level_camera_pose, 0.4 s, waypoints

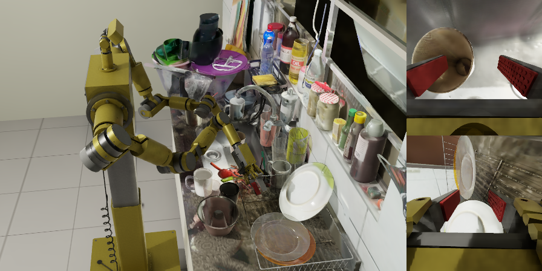R 237 1192 1341, 44 58 -69, -28 82 50, 51. L 189 1368 1925, 46 87 16, 9 14 -99, 81. Camera 1462, 0 56 83, 100 0 0
R559798585544558431472582550051 L547842731546587516509514401081

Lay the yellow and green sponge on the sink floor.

R559798585544558431472582550053 L558806736557580520517513402083
